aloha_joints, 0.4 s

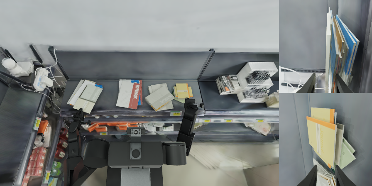R joints -16 21 -20 -113 -78 -76 41, 454 -408 83, 83 1 -56, -56 0 -83, 26. L joints -19 -30 21 99 -56 1 24, 375 421 53, 98 -19 2, 2 1 -100, 29. Camera -149 4 1238, 50 -3 -87, -1 -100 3
[-0.329, -0.519, 0.364, 1.727, -0.984, 0.023, 0.417, 0.29, -0.283, 0.371, -0.357, -1.965, -1.362, -1.323, 0.715, 0.26]

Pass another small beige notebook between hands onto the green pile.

[-0.332, -0.517, 0.365, 1.724, -0.989, 0.020, 0.411, 0.30, -0.283, 0.371, -0.357, -1.965, -1.362, -1.323, 0.715, 0.26]
